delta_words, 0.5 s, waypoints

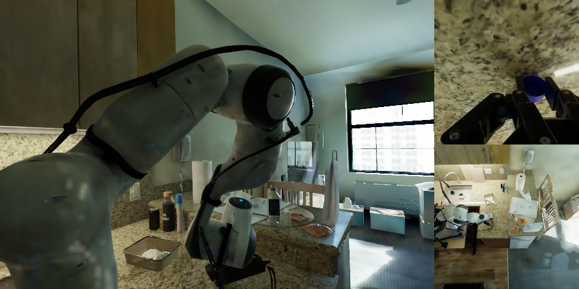R 2 469 743, -18 90 39, -90 1 -43, 29. Camera 490, 0 -1 100, 100 2 0

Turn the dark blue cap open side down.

R down 3 near 2 tipaway 0 open 29
